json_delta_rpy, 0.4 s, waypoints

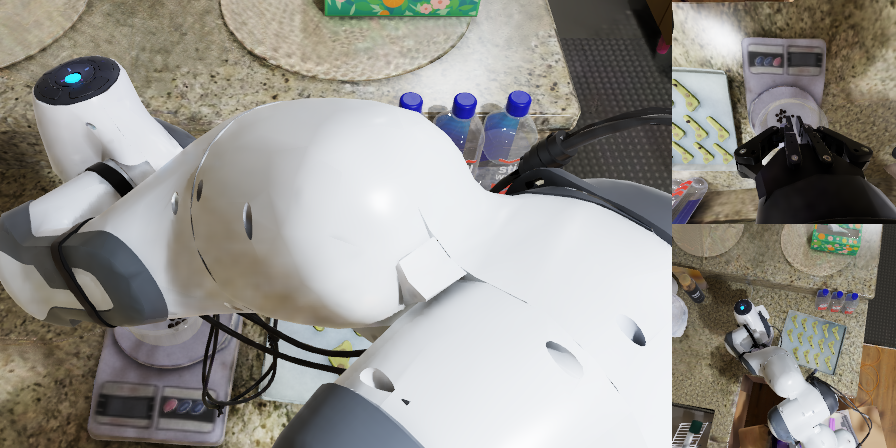R 568 194 66, -2 -2 -100, 44 90 -3, 13. Camera 90 180 812, 55 -24 -80, -37 -93 2

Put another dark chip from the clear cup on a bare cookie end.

{"arm": {"position": {"x": 4.3, "y": 2.4, "z": -20.3}, "rotation": {"roll": 0.7, "pitch": -0.6, "yaw": 1.7}}}
